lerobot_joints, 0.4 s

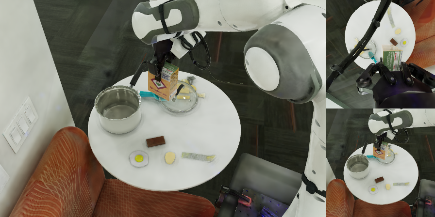R joints -8 16 -26 -111 10 126 -29, 521 -312 264, 1 3 -100, 17 99 3, 51. Camera 186 381 970, 29 -59 -75, -90 -44 0
{"j1.pos": -7.7, "j2.pos": 16.1, "j3.pos": -25.6, "j4.pos": -110.9, "j5.pos": 9.9, "j6.pos": 125.6, "j7.pos": -29.1, "grip.pos": 58}

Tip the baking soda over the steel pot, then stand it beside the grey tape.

{"j1.pos": -11.7, "j2.pos": 28.4, "j3.pos": -22.4, "j4.pos": -94.1, "j5.pos": 24.4, "j6.pos": 116.4, "j7.pos": -25.4, "grip.pos": 12}
